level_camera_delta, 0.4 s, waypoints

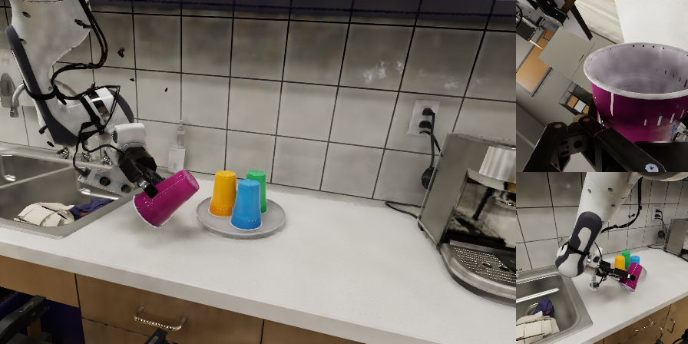R -182 238 514, 70 34 -62, 37 58 73, 76. Camera 476, 3 29 96, 100 -9 0

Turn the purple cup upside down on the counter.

R498518496553525451500
